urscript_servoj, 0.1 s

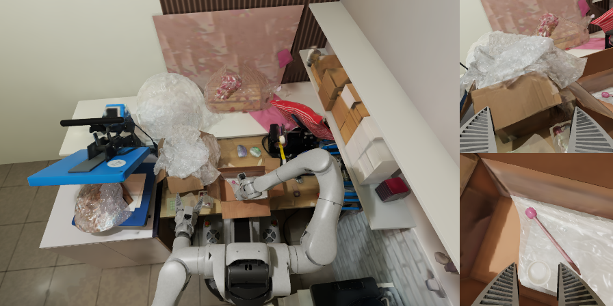R joints 32 -20 -137 -127 156 5 -45, 433 -3 64, 33 11 -94, 33 -95 0, 60. L joints 159 19 -14 -167 -7 26 10, 363 270 194, 93 2 -37, -9 -96 -28, 118. Camera -152 34 1359, 56 2 -83, -1 -100 -3
servoj([0.5498, -0.3537, -2.3983, -2.2103, 2.7198, 0.0951, -0.7814]) # right
rq_move(128) # right
servoj([2.7828, 0.3337, -0.2483, -2.9072, -0.1150, 0.4547, 0.1828]) # left
rq_move(3) # left

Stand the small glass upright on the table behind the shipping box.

servoj([0.5369, -0.3467, -2.4066, -2.1994, 2.7055, 0.1004, -0.7750]) # right
rq_move(125) # right
